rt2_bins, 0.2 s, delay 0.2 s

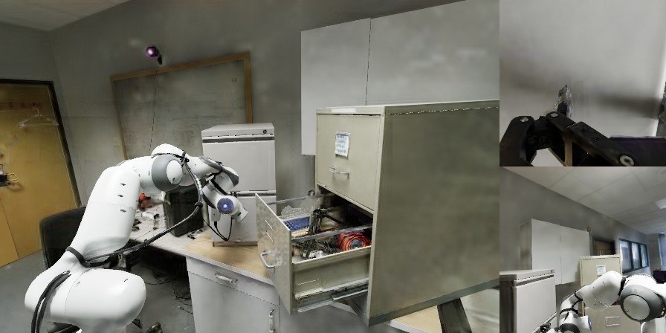R 815 203 273, 81 46 -37, 33 19 93, 88. Camera -173 -562 784, 81 54 -23, 55 -84 -5

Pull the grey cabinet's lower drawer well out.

0 126 127 116 127 130 128 0
